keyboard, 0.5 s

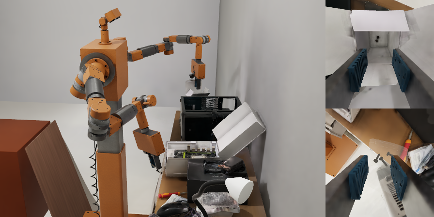R -28 756 1366, 27 96 -6, 54 -20 -82, 29. L 219 649 2191, 0 100 1, -19 -1 98, 34. Camera 862, 0 34 94, 100 0 0

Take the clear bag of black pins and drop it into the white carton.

R> a19 r29 w14 i2 q8 j5 x3 L> x1
